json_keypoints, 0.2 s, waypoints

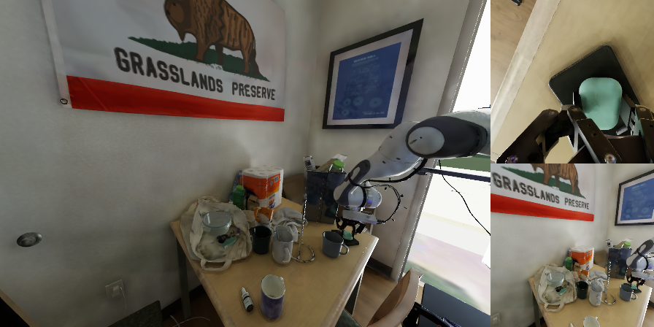R 482 -329 30, 0 0 -100, 87 49 0, 45. Camera 259 574 591, 77 -60 -22, -61 -79 2
{"arm": {"points": [482.1, -329.4, 150.4, 453.3, -345.0, 30.4, 509.9, -313.0, 30.3]}}

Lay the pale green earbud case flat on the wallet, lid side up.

{"arm": {"points": [484.0, -329.5, 150.6, 472.7, -335.2, 30.6, 494.3, -323.0, 30.6]}}
